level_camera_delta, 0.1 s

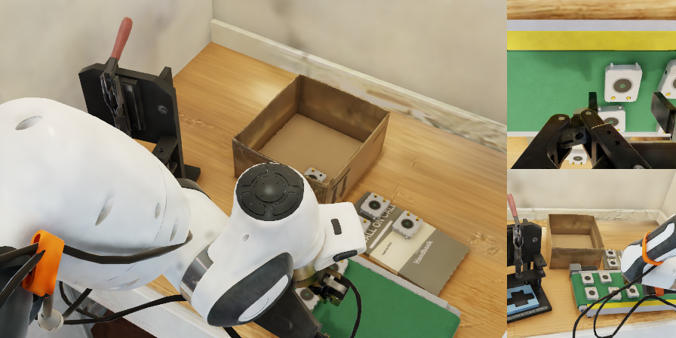R 80 803 496, 18 95 26, -83 1 55, 56. Camera 899, 0 74 67, 100 0 0

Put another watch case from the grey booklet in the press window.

R538493535499503502512
